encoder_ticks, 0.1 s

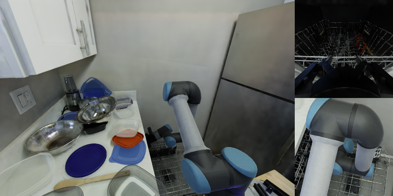R joints -182 -28 116 -175 -30 267, 493 333 -237, 0 87 -50, 100 0 0, 85. Camera -245 415 540, 89 -17 -42, -19 -98 1
-20,1726,3369,58,1705,5081,85

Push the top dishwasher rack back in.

7,1738,3356,17,1706,5131,85
